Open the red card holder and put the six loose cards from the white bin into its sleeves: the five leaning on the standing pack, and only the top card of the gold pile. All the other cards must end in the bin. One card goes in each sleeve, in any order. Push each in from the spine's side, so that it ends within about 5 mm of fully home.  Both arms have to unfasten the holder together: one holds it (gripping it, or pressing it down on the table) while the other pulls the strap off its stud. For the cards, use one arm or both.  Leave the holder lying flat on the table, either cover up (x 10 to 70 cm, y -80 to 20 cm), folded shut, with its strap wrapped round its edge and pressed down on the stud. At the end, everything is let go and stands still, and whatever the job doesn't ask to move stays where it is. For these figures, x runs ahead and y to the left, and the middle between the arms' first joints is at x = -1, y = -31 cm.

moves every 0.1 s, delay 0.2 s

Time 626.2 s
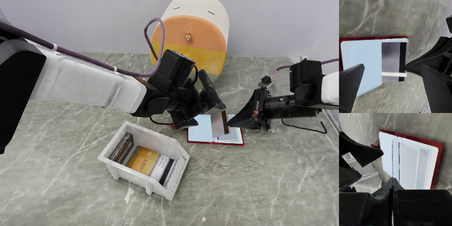C548 R545617344425555537557582495000 L532614350564559550568427500091

R499501499 L499502499
hold
hold
hold
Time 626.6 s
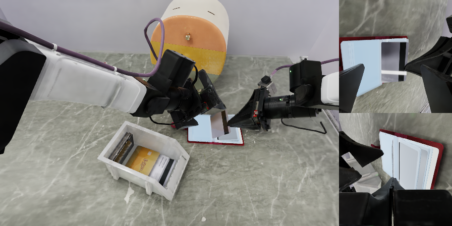C548 R545617344425555536557582496000 L532614350564559550568427500091

hold
R499501499
R498502499
R497502499
R496502500
R496502500
R496502500
R494502501
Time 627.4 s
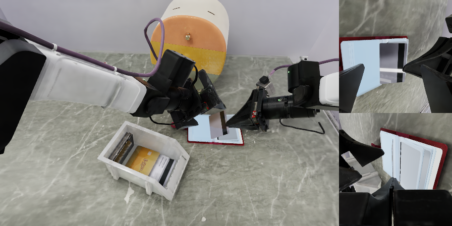C548 R544617344424554536557582497000 L532614350564559550568427500091

R492502501
R491503501
R490503501
R492503500
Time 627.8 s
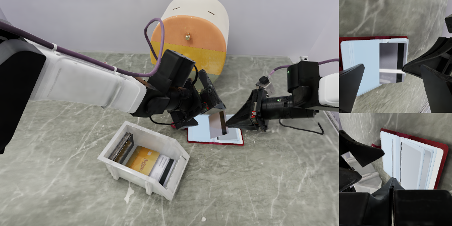C548 R543617344424554536557582497000 L532614350564559550568427500091

R493503500
R495503500
R496503499
R496503499
